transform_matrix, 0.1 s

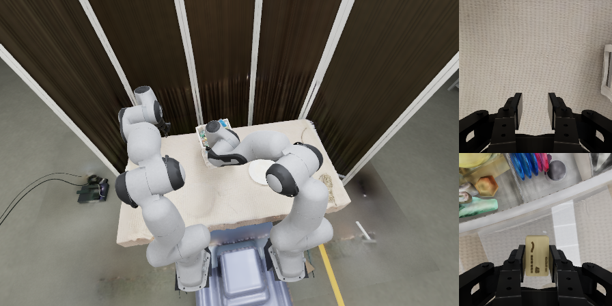R 530 75 186, 21 -1 -98, -10 -100 -1, 23. L 608 384 299, 0 0 -100, 23 -97 -1, 27. Camera -195 40 1248, 56 -3 -83, -8 -100 -2
right matrix: 0.973 -0.098 0.207 0.530 -0.097 -0.995 -0.014 0.075 0.208 -0.006 -0.978 0.186; gripper: 0.023
left matrix: 0.974 0.228 -0.004 0.608 0.228 -0.974 0.004 0.384 -0.003 -0.005 -1.000 0.299; gripper: 0.027

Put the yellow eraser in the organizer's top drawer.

right matrix: 0.974 -0.098 0.206 0.526 -0.096 -0.995 -0.018 0.073 0.207 -0.002 -0.978 0.171; gripper: 0.000
left matrix: 0.974 0.227 -0.003 0.608 0.227 -0.974 0.005 0.384 -0.002 -0.005 -1.000 0.299
